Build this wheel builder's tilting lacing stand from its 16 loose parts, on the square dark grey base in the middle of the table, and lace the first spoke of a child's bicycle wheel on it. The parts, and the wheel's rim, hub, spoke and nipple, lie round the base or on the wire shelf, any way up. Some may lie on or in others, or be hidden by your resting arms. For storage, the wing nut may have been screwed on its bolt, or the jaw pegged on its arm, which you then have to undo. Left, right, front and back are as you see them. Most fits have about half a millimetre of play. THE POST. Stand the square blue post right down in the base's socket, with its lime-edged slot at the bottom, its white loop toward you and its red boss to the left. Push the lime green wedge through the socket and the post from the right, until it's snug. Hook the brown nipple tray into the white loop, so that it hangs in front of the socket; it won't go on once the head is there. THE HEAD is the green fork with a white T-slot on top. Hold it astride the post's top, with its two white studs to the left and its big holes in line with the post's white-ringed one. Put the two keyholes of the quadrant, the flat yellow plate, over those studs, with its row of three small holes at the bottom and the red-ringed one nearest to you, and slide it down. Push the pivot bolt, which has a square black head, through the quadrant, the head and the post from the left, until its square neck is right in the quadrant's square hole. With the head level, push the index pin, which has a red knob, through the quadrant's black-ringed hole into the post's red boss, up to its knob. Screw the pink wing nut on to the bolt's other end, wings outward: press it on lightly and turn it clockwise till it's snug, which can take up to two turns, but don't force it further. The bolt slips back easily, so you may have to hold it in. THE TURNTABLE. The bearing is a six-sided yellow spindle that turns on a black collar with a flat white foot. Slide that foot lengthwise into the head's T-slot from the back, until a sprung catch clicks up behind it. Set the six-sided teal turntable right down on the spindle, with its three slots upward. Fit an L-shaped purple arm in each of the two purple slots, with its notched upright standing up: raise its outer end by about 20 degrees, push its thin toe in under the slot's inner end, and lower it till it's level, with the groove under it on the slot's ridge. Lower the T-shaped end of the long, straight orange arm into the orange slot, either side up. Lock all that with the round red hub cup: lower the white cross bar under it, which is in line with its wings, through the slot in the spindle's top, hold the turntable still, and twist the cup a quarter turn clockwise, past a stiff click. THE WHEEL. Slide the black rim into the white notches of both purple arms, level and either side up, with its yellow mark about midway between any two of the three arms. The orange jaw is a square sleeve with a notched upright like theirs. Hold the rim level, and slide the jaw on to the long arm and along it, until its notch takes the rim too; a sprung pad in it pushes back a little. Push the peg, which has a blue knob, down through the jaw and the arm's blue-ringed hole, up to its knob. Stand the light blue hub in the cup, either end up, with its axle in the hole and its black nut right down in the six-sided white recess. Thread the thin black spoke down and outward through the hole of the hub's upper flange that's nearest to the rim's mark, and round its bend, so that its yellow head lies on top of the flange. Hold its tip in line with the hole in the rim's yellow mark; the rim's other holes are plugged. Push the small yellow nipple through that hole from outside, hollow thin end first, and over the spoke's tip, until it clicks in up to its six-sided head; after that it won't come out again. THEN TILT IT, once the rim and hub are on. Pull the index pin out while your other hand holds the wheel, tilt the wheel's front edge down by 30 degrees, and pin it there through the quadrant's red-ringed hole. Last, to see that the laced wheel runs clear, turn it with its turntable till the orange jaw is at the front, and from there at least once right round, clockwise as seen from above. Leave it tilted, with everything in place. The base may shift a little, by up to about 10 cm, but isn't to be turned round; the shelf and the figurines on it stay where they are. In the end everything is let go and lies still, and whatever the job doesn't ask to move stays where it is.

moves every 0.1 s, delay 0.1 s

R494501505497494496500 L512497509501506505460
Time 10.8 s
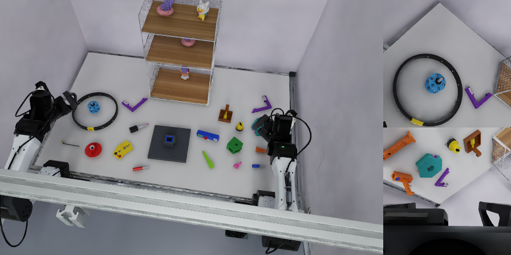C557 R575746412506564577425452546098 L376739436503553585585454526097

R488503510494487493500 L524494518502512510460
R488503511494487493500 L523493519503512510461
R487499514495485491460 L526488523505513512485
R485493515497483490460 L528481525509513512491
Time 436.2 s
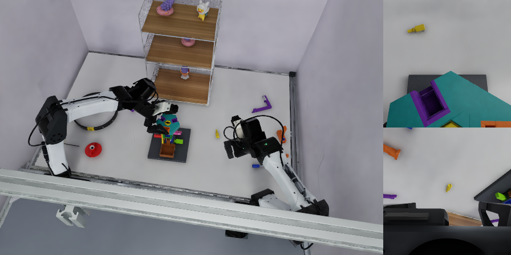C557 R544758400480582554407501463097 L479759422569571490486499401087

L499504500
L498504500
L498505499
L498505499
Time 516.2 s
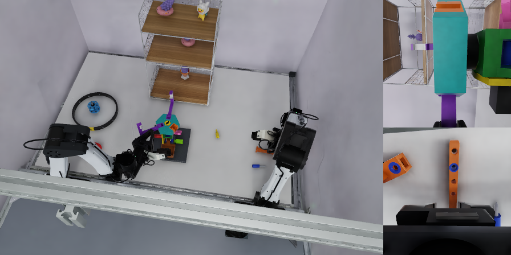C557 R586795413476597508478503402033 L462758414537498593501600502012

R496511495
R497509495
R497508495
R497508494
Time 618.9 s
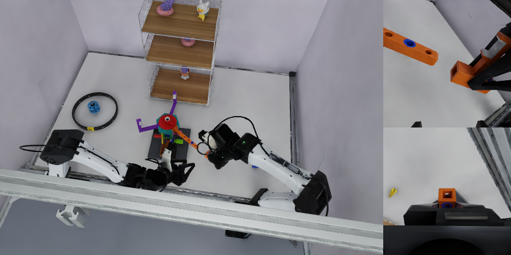C557 R519761385465589529431496428022 L500758379576527559563448442043

R491486503502499502490
R490486503503499502490
R491485504503499502490
R493486504503500502490
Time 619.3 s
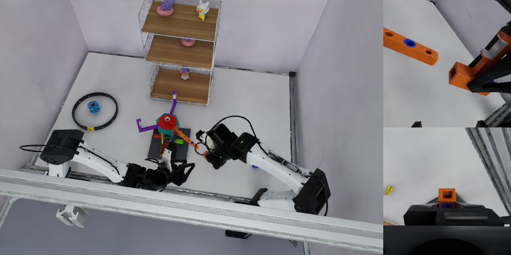C557 R517761384465589528432496427022 L500758379576527559563448442043

R495486505503501502490
R497487505503501502490
R497487505503501502490
R498487505503501502490
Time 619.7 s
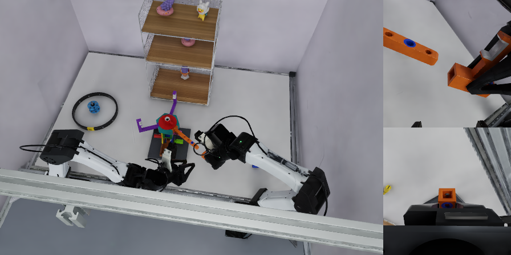C557 R516761384465590527433496426022 L500758379576527559563448442043

R498487505503501502490
R498488504503501502490
R500493502
R501498500
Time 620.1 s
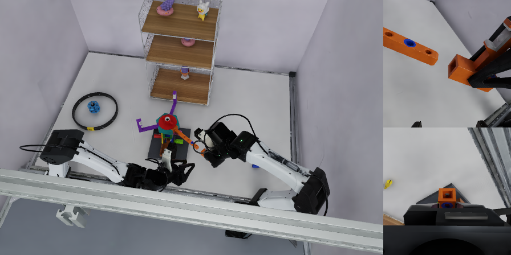C557 R515758386463588530432497427022 L500758379576527559563448442043

hold
hold
hold
R498501502502501499490
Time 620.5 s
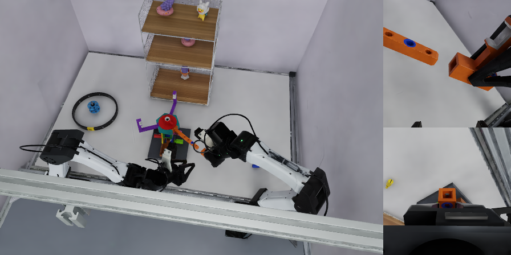C557 R516758386464588530432497427022 L500758379576527559563448442043

R496502504503502498490
R495503506504503498490
R494503507503502499490
R492503509
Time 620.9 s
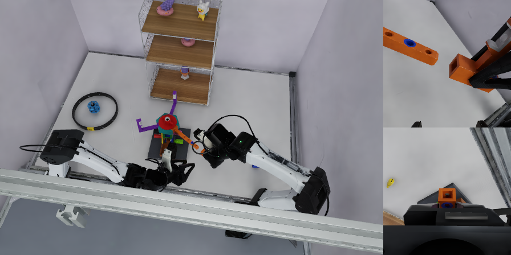C557 R515758385465588532432500427022 L500758379576527559563448442043

R491502510501501500490
R489501511
R490500509
R492498508
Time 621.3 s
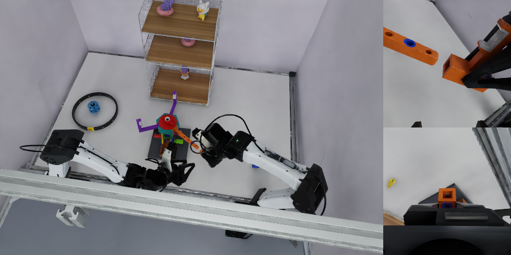C557 R514759387467589532431501428022 L500758379576527559563448442043

R494498506
R495498506
R495499505
R495499505
R495499505
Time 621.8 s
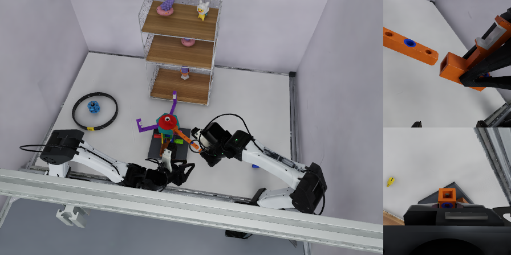C557 R513759387467589533431501428022 L500758379576527559563448442043

R497500503
R498500502
hold
hold
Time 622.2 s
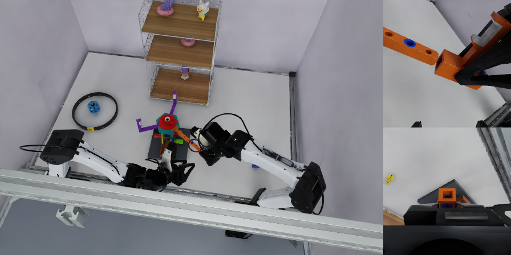C557 R512759388466588533431501428022 L500758379576527559563448442043

hold
hold
hold
R502501500501500499490
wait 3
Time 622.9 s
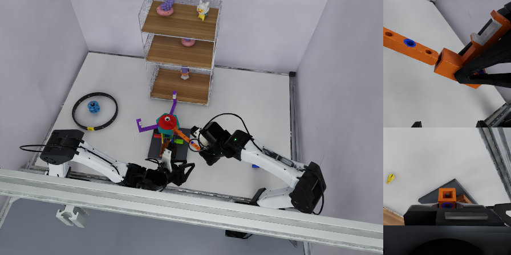C557 R512758389466588534431501428022 L500758379576527559563448442043

hold
hold
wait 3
R500502499
R500502499
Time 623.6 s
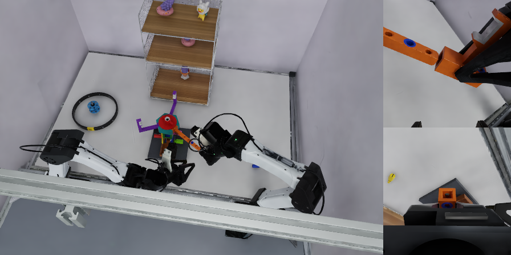C557 R512758389466588535430502428022 L500758379576527559563448442043

R500502499
R501502499
R501502499
R501502499
R501502499
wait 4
R499500501
R498500502501499500490
R497500502
R496500503
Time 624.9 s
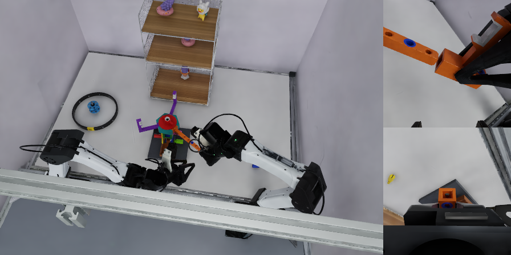C557 R512759389467588535431502428022 L500758379576527559563448442043

R496500504
R495500504
R494501505
R493500506
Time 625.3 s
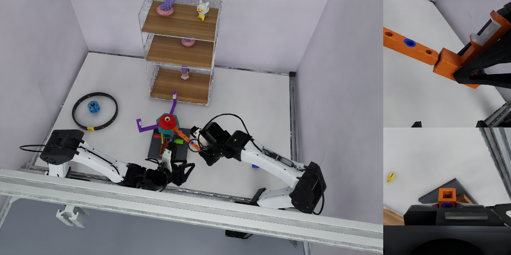C557 R512759389466588535431502428022 L500758379576527559563448442043

R492499507
R492497508
R492495508
R493493508
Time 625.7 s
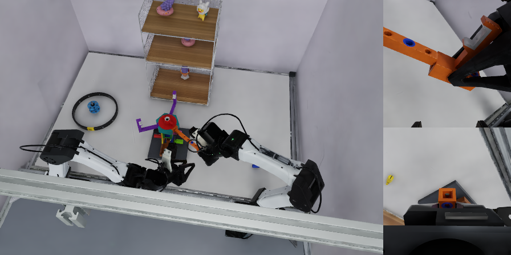C557 R511761389468589533431502428022 L500758379576527559563448442043

R492492507
R492491507
R492491506
R492491507
R492491506
R493492506
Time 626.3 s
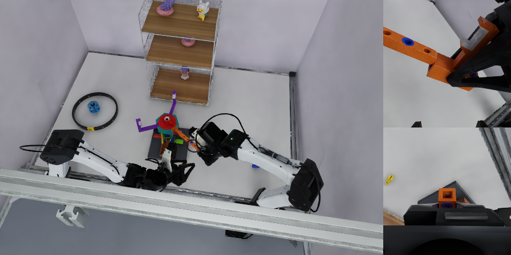C557 R511761389469589533431503427022 L500758379576527559563448442043

R493493505502500503490
R494494505502500503490
R494494505502500503490
R494494505502500503490
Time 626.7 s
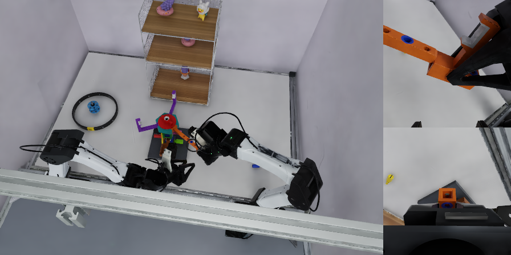C557 R511760389469589533432503427022 L500758379576527559563448442043

R494495505502500503490
R494495505502500503490
R494495505502500503490
R497495502502500503490
R500495500
R502494498501501502490
R503494498
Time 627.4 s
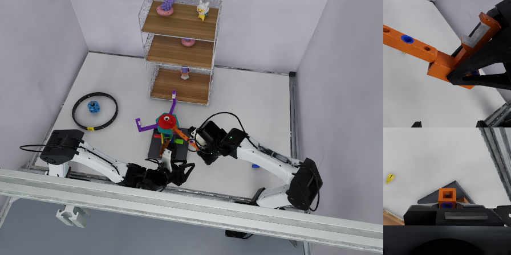C557 R511760389469589533432503427022 L500758379576527559563448442043

R505495496
R507495494
R509495492501500501490
R509497492
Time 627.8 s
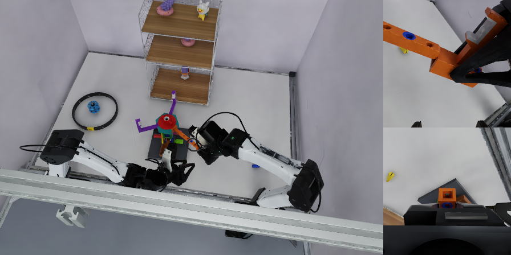C557 R511758389467588534432503427022 L500758379576527559563448442043

R509501493
R509505493498501497490
R509507493498501496490
R509507493498501496490
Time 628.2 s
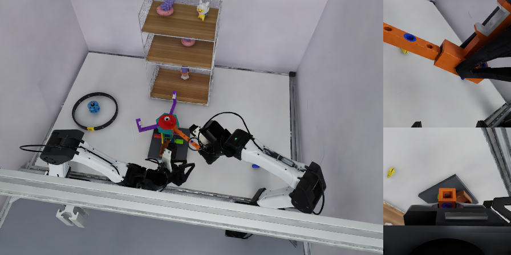C557 R511756389465586536432503427022 L500758379576527559563448442043

R509507493497501497490
R510507494497501497490
R509508494497501497490
R508508493497500497490
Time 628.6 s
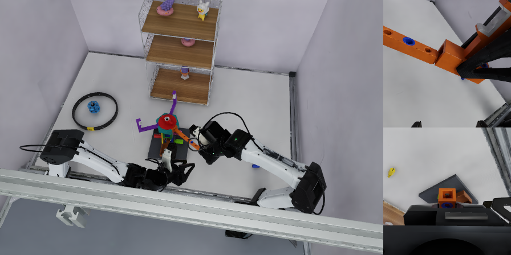C557 R511756389465586536432504427022 L500758379576527559563448442043

R507508494497500497490
R505507496498500498490
R502504498
hold
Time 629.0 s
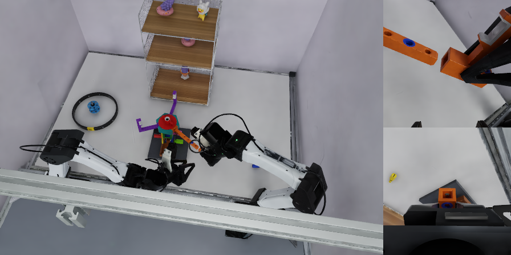C557 R513758388468588535432504427022 L500758379576527559563448442043

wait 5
R497500502
R495500503500501501490
R493501504
R492501505500501502490
R492501505
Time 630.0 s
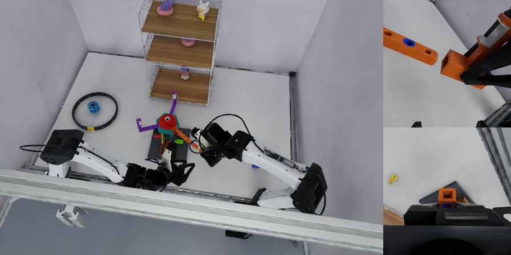C557 R514758387468588534432504427022 L500758379576527559563448442043

R493499505
R494499504
R494500503
R495500503
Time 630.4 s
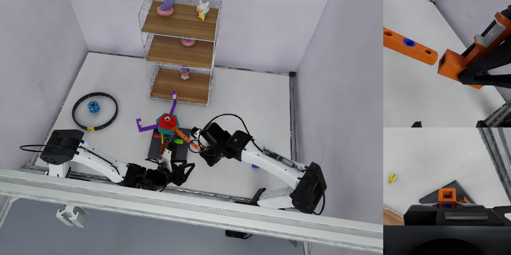C557 R513758388468588535431503427022 L500758379576527559563448442043

R495500503
R495500502
R497500502
R498499501
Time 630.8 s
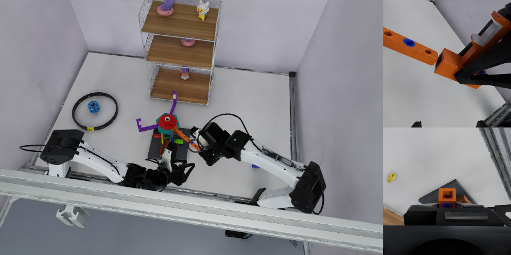C557 R512759389467588535431503428022 L500758379576527559563448442043

R499498500
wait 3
R499499501
R499499502
R498498502
R498498503
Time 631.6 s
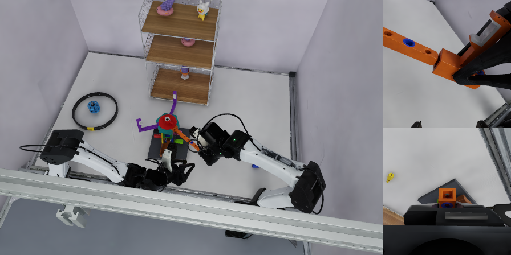C557 R512759389467588535431503427022 L500758379576527559563448442043

R497498503
R497497504
R497496504
R497495504
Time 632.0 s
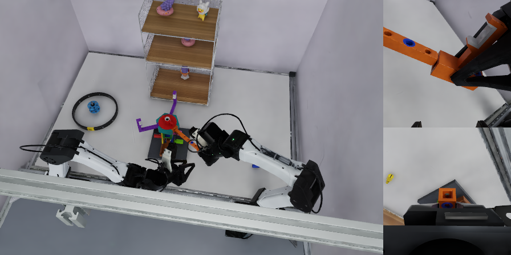C557 R511760389468588534431503427022 L500758379576527559563448442043

R498494504
R498494503
R498494503
R498494504
R498494503
R498495503
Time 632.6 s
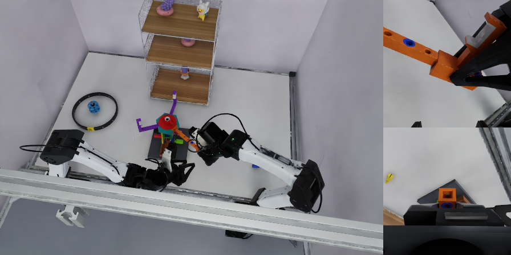C557 R511759389467588534431503427022 L500758379576527559563448442043

R499497502
R500499502
R500499501
hold
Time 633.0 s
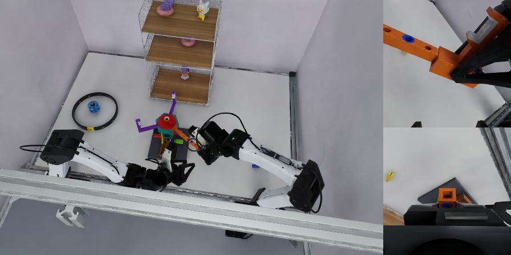C557 R511758389467588534431502428022 L500758379576527559563448442043

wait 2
R499498500
R500497500
R499496501
R499496501
R498497502
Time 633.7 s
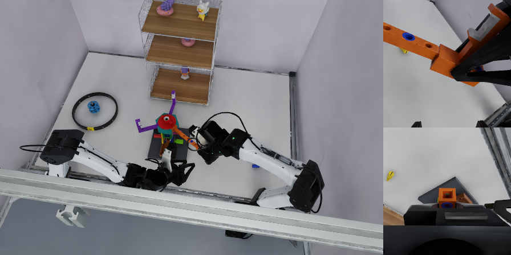C557 R511757390467588535431502428022 L500758379576527559563448442043

R497498503
R497499504
R496499504
R496498504
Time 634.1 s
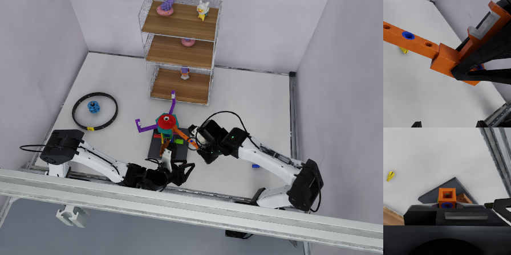C557 R511758390468588534431503428022 L500758379576527559563448442043

R496498504
R496497504
R495497504
R495497504
R496497504
R496497504
R496497504
R496497504
R496497504
R496497504
R498498502501499501490
R500498500501498501490
R502498499501497501490
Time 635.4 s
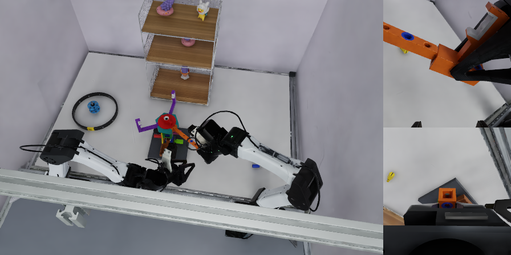C557 R511758390468589533432503427022 L500758379576527559563448442043

R504498498501497501490
R504498498
R504499497
R503501497
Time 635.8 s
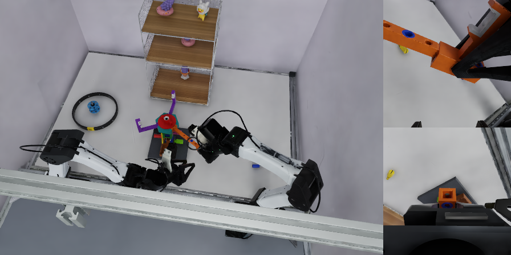C557 R511757390467588533433503426022 L500758379576527559563448442043

R503502496
R504503496
R503503496
R503503496
R504505496
